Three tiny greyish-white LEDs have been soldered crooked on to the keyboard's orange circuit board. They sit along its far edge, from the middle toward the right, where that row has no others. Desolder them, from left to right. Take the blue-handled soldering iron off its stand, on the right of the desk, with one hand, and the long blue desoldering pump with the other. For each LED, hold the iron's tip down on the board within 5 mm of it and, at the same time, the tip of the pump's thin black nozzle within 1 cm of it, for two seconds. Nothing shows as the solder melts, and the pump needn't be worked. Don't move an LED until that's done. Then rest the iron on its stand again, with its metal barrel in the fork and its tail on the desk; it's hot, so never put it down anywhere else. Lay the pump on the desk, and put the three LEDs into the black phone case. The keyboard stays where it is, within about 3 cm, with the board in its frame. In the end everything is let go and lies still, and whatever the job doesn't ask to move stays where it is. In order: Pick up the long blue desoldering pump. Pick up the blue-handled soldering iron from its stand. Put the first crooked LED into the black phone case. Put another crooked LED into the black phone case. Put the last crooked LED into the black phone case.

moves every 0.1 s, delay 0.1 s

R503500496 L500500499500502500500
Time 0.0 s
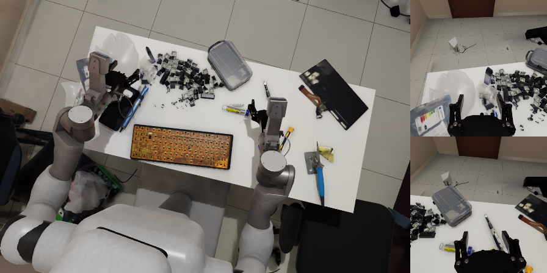C585 R544728303505560580600501493070e532718177 L432724331529557577594500465070e374713216

R507501491 L500501498499504501500
R514502481500498500500 L498502497498509502500
R519503474499497500500 L498502496497513502500e461475513
R525504470499497499500 L495502497498513503500e457469515
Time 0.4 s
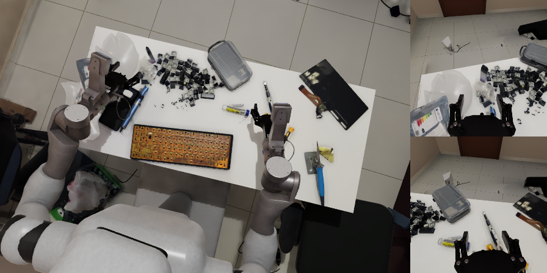C585 R547728298503560580600502495070e534716171 L433725329537559572589499455070e368710217

R524503470499497499500 L495502496498513504500
R522504472 L497503496498512503500
R521503473499498499500 L496502497498512503500
R521504471499497499500e513479468 L496503496497513503500
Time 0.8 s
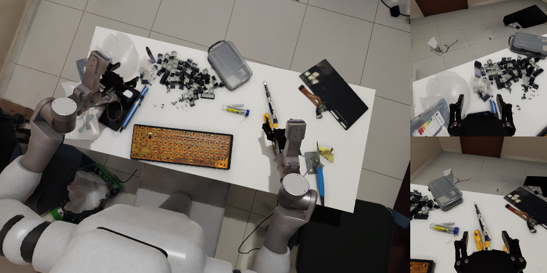C585 R556728288500560580600501499070e540711159 L432726327548563562579500439070e354698222

R522504472499498499500e512480471 L497502497498512503500e478468514
R521505472498497499500 L497502497498512503500e480468515
R522506470498497499500 L497504495498514504500
R520505474 L496503497498511503500
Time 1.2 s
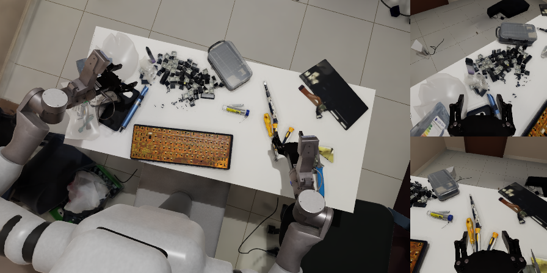C585 R564729277496560580600501504070e543703148 L432727325557567549565500424070e346686228

R520506474499498500500 L496503497498512504500
R521506472499497500500 L498502495499515504500
R519507477 L497501498500511503500
R517506477499499500500 L496502498499511504500
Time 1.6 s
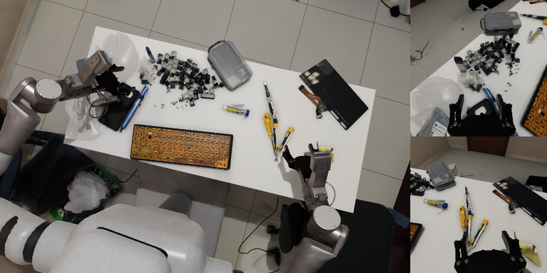C585 R571730268494560579600500508070e544697141 L432728322561570536551500414070e343679232

R519505474500497500500 L498503495499516505500
R517507479 L498501499500511503500
R517506479498499500500 L498501499499510503500
R519505475499497500500 L498502495499515504500
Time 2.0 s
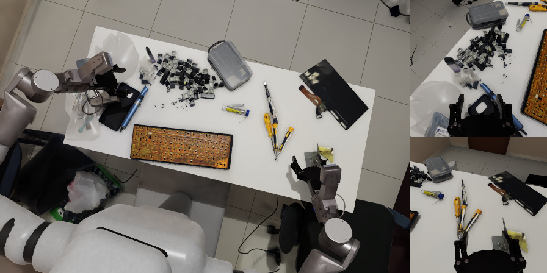C585 R578733259492561579599500511070e543692136 L431729320563574522533501405070e343675237

R517505480 L499500499500511502500
R516506479499499500500 L499501499500511502500
R518505475500497500500 L499503494499515504500
R517506479 L500501498500510503500
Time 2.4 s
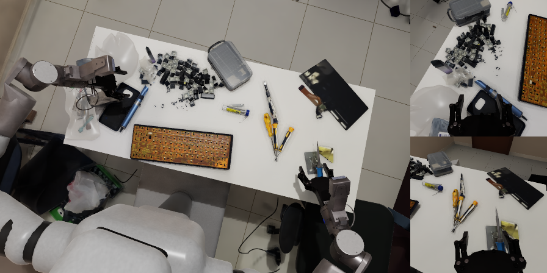C585 R584734250489561578599500515070e544689133 L430730317562578509513500401070e345675242

R514505482499499500500 L501500498501511503500
R514504480499498500500 L500502494500517504500
R515504482 L500502494501519504500
R510502488499499500500 L500502496502519504500e508491519
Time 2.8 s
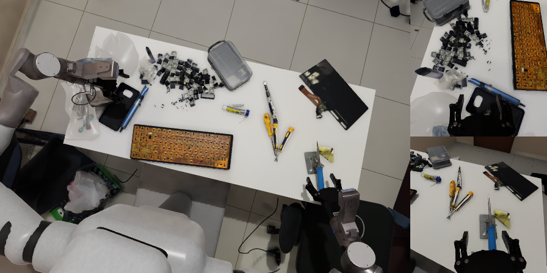C585 R590736242487562577599500517070e544686132 L430732314558581495491500400070e348675247

R504501495 L500502495501519505500e508488520
R502500498 L498502495501518506500
L499502495502518505500
L498502494502519504500
